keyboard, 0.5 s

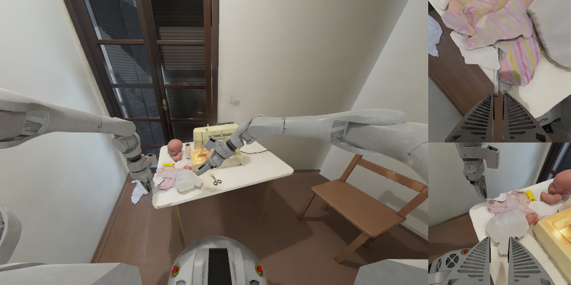R -80 451 522, -66 74 12, 18 0 98, 38. L -367 567 488, 3 100 7, 94 0 -35, 19. Base. Camera 592, 0 46 89, 100 0 0

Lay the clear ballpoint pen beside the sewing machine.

R> z2 L> d1 f6 w1 x1
